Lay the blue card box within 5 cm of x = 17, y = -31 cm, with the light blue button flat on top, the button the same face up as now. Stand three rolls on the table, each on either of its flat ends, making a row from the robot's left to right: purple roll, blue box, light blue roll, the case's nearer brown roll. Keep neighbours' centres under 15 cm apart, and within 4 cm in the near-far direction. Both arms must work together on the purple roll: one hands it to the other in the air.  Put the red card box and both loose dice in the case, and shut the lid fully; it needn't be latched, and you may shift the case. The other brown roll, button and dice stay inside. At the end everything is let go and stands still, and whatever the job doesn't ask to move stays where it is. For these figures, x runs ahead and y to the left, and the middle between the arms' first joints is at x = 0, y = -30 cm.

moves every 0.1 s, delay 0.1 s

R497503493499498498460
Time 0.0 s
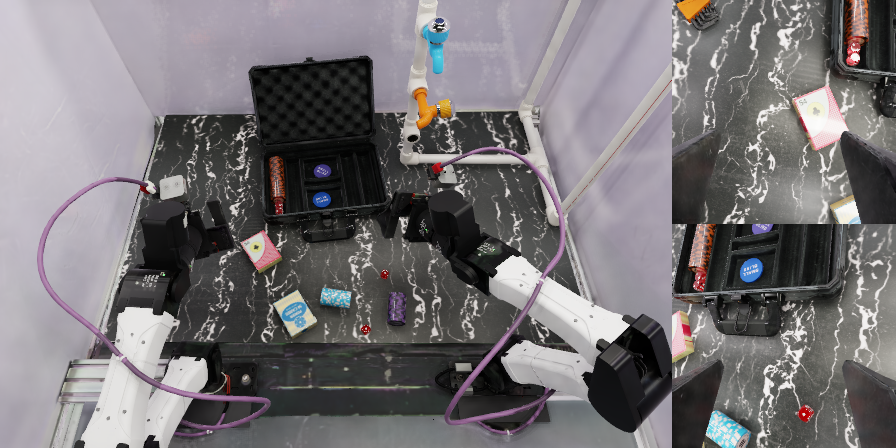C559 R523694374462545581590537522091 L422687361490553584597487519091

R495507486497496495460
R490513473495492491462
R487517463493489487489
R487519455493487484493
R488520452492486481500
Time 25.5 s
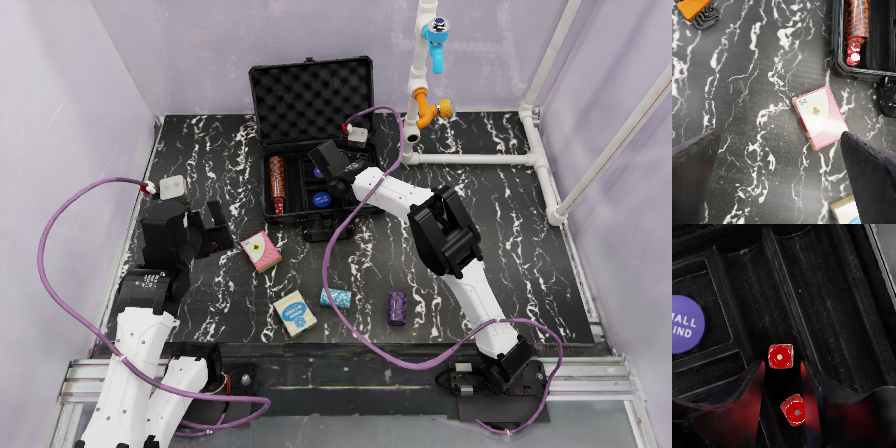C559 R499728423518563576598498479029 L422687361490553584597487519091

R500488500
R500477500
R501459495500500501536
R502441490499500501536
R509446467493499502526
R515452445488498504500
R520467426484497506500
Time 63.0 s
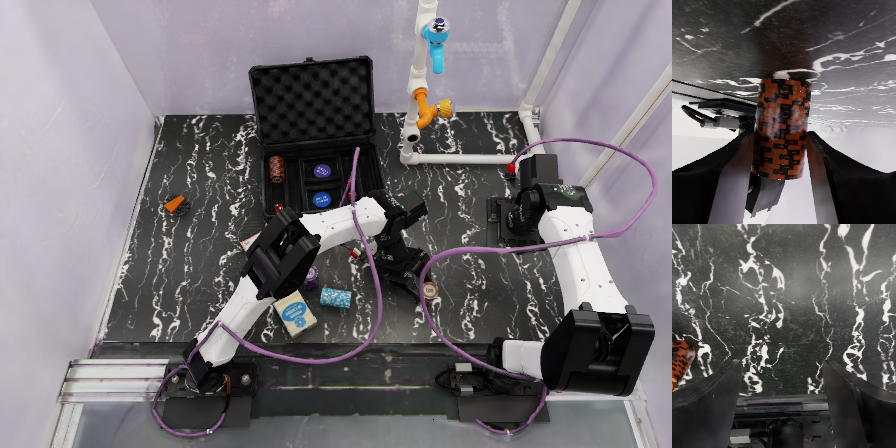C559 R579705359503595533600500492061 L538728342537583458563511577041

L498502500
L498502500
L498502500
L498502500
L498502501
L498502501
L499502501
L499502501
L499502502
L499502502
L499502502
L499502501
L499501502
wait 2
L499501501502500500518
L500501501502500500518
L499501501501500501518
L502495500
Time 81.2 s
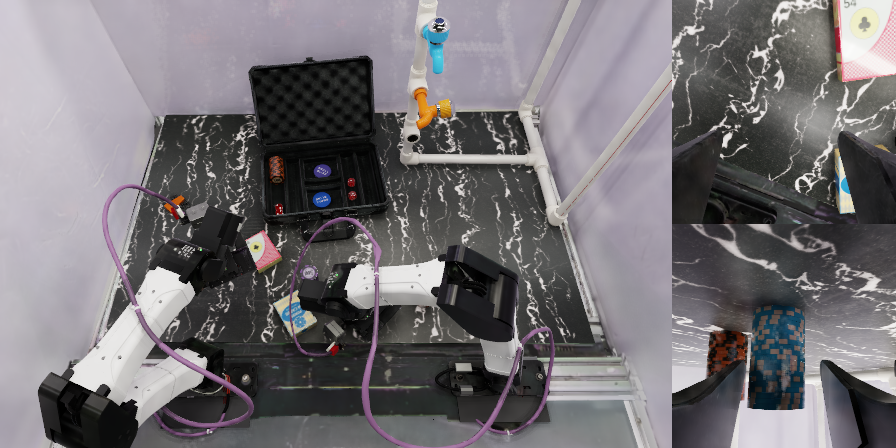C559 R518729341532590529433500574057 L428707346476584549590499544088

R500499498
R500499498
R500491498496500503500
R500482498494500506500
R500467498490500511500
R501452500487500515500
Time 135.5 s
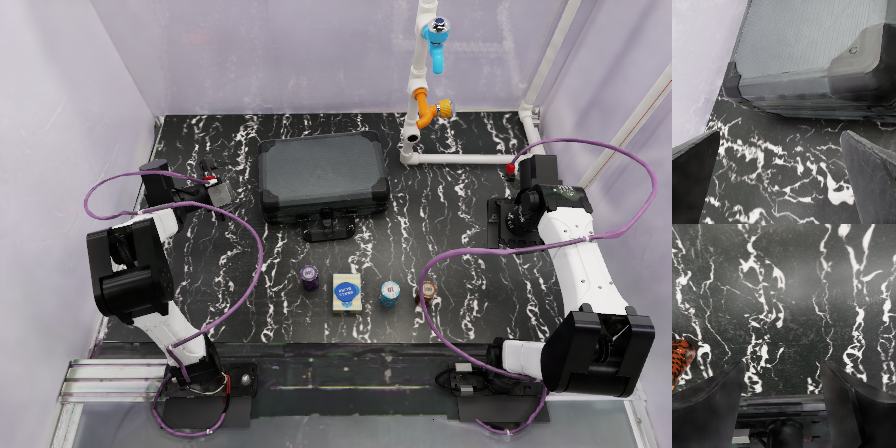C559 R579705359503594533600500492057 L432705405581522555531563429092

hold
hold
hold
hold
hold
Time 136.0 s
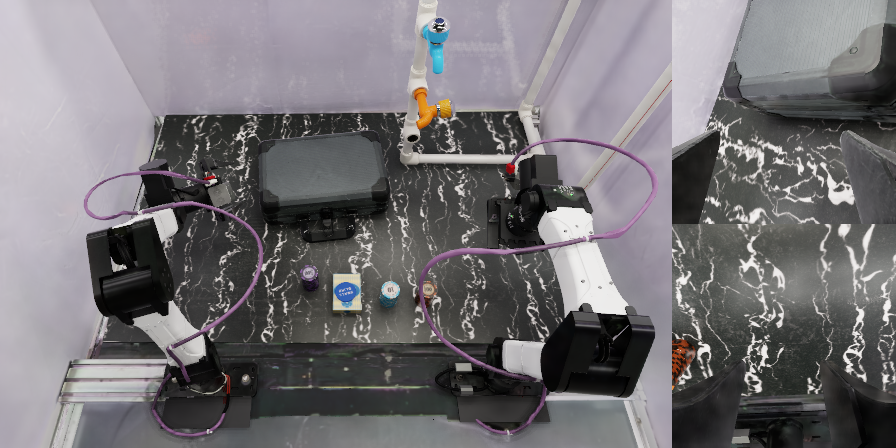C559 R579705359503594533600500492057 L432705405581522555531563429092

done
